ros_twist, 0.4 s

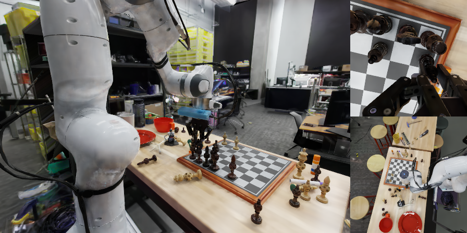R 464 94 82, -4 2 -100, -25 97 3, 20. Camera -97 -389 391, 64 73 -24, 75 -66 0

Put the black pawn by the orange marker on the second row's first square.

twist: {linear: {x: 0.001, y: -0.001, z: -0.018}, angular: {x: 0.00, y: 0.01, z: 0.00}}
gripper: {position: 0.000}
